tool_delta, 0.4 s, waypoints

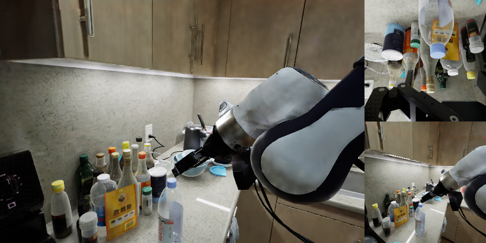R 17 229 446, -55 71 45, -64 0 -77, 88. Camera 543, 1 22 98, 100 -4 0

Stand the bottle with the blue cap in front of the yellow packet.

R497500500
